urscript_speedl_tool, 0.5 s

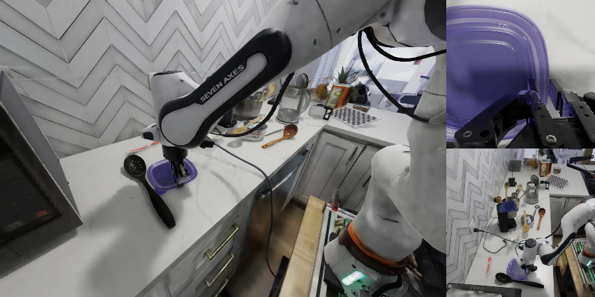R -130 393 398, -1 100 0, 55 1 -83, 21. Camera 408, 3 53 85, 100 -6 0

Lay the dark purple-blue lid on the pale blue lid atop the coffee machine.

speedl(in_tool([0.024, 0.001, -0.109, 0.00, 0.00, 0.01]), a=5)
rq_move(255)
